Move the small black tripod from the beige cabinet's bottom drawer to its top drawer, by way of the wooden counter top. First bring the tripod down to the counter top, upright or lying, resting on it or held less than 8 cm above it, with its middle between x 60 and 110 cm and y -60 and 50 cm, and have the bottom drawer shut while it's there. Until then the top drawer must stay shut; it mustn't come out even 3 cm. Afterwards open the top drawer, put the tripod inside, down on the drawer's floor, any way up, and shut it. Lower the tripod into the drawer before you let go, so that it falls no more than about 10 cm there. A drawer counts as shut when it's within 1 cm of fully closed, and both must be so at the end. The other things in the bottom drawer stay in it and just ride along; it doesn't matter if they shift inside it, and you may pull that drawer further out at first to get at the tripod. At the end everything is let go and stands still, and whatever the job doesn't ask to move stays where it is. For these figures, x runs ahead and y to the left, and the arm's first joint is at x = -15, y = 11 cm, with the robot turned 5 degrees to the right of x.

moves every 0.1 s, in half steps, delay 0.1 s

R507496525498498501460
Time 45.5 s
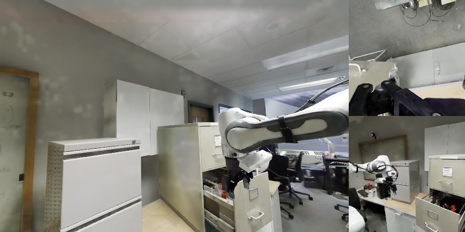C494 R563570397513598515412518456087e625508291

R511494549496496501460
R519488586494492502460
R528482617494488502460
R535480644492486502460
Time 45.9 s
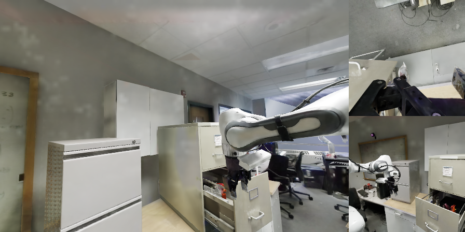C494 R565570404510599513413516454056e624505295

R540480661492484502460
R542480671492482502460
R543482675494482502463
R547484674495480504473
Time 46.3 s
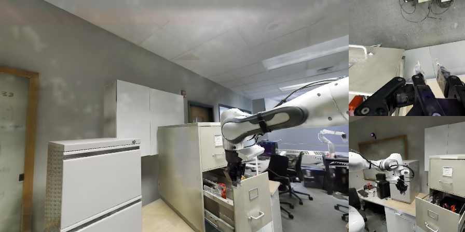C494 R571568425506599510416511446017e618500309

R547486674497480503482
R551492671497478505492
R550498667496478509500
R554512659496478509500
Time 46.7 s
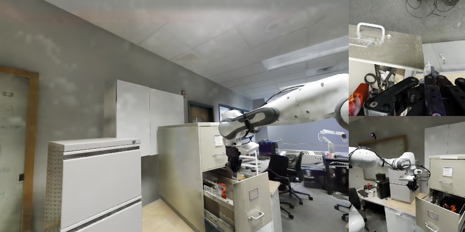C494 R578568445504599510421509439000e612497324

R559524656497478511500
R562538636498478509500
R564546619498478509500
R561546587500480508500
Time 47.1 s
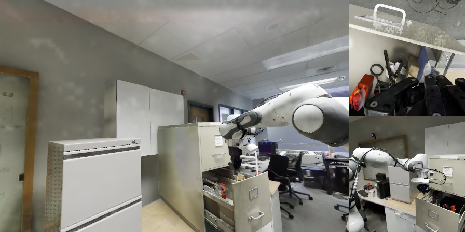C494 R589574465497600507428503431000e605498341

R559542563500482508500
R553534527500484508500
R548526501500488508500
R536514482500490508500
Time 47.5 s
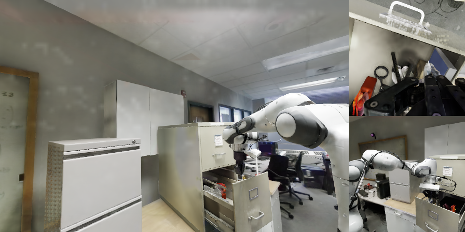C494 R598581471495600504433500425000e603500348

R527508470500492508500
R519502464502494508500
R516496460502496508500
R516492458504496507500
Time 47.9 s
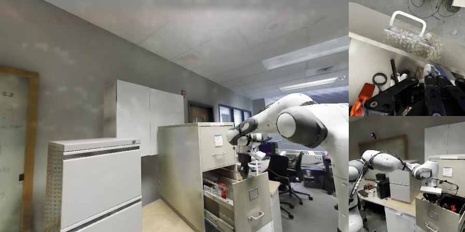C494 R602583468494600502435498424000e604500348

R519490455504496507500
R530492436500496506500
R541494416498494507500
R553496397495494505500
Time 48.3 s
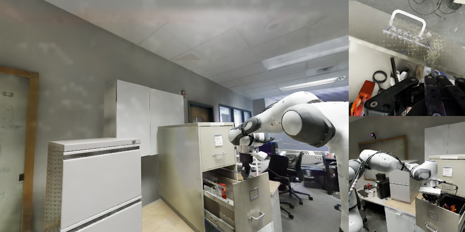C494 R602583466492600505435499424000e606499343

R563496381495494505500
R564496383495494504500
R559496391494494502500
R549498412494496502500
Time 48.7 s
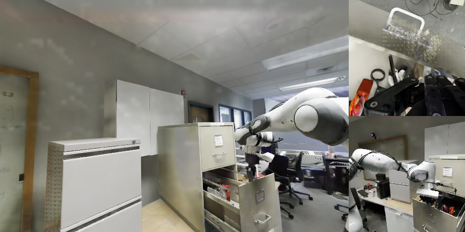C494 R607582457489599505436497423000e609498336

R537498432496496499500
R527498447496496499500
R521498457496496499500
R521500461496496499500
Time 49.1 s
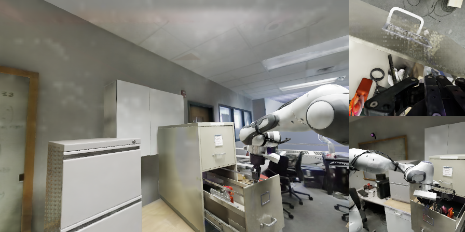C494 R609582453488599505436496423000e612497332

R521500463495496497500
R521500463495496497500
R521500463495496497500
R505498486498492501500
R488496508501488502500
R465494539504484505540
R443492572507480511540
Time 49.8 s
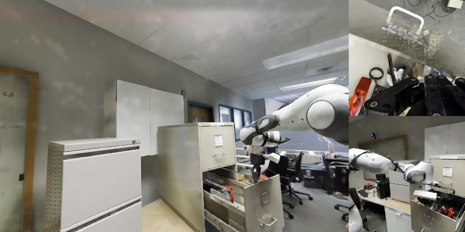C494 R608582453488599505439496421002e611497333

R425490603512478513540
R418494626514478513540
R422500631514478513540
R427506628516480512532
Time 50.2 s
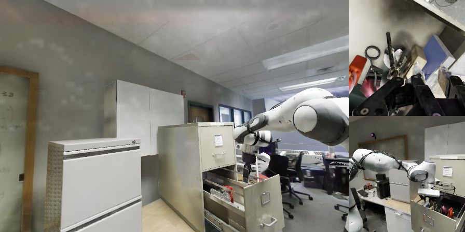C494 R596581466480598508448496415038e607498342

R440512614516484512522
R449514601514486513513
R461514579511490511500
R470512564511492511500
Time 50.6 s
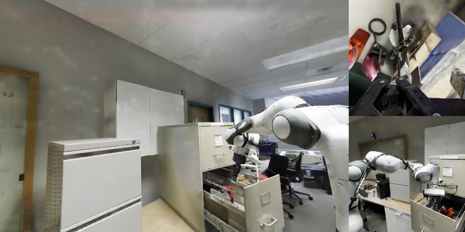C494 R588584478474596512453498412061e601501352

R484504546510494508500
R492496531508496506500
R498490521505498505500
R500486516505498503500
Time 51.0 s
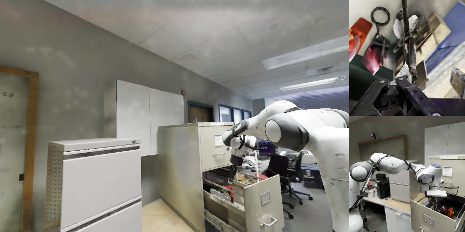C494 R585587483471595513455499411061e599503356

R502488514505498503500
R502490514
R501492512
R500496508
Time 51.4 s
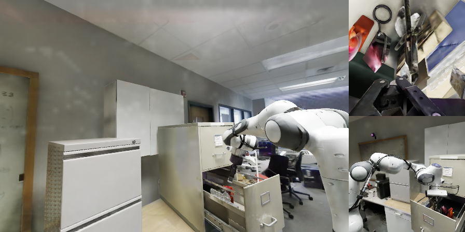C494 R585585484470594515456500410061e599503356

R497500505
R497502503
hold
hold
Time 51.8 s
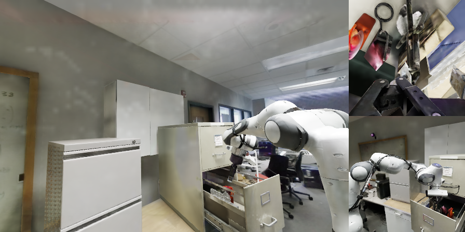C494 R585585485470594515456500410061e599503357

hold
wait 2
R492520510501498502500
R485542523501498504500
R476572534504496505500
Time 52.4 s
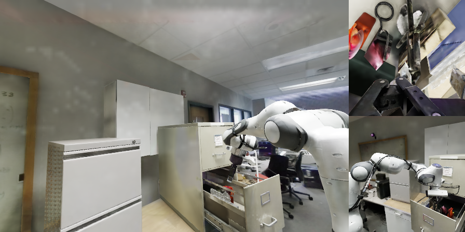C494 R585586485469594515456500410061e599503358

R468596544504496507500
R463604539504496507500
R461600533502498506500
R465580524502498506500
